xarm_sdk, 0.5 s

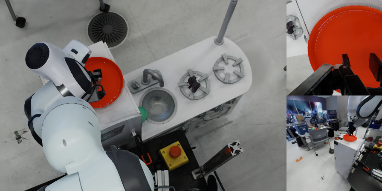R 545 -28 74, 4 -29 -96, 18 94 -27, 33. Camera 64 -32 1308, 30 -11 -95, -34 -94 0
arm.set_servo_cartesian([544.9, -27.9, 74.2, -164.0, 5.2, 170.6])
arm.set_gripper_position(317)

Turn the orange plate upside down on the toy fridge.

arm.set_servo_cartesian([554.5, 29.9, 73.8, -160.4, 1.7, 181.2])
arm.set_gripper_position(195)
